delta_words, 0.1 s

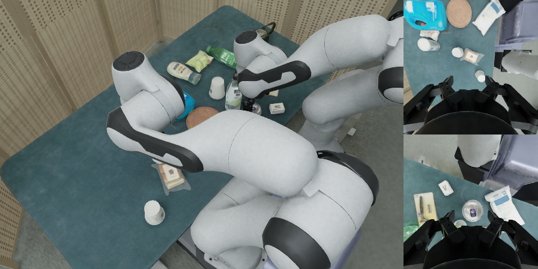R 210 987 729, 21 98 -7, -39 2 -92, 85. L -147 818 473, 1 100 -2, 72 -2 -70, 85. Camera 1121, 1 86 52, 100 -1 0

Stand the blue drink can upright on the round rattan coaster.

R right 7 down 38 near 4 tipaway 0 open 1
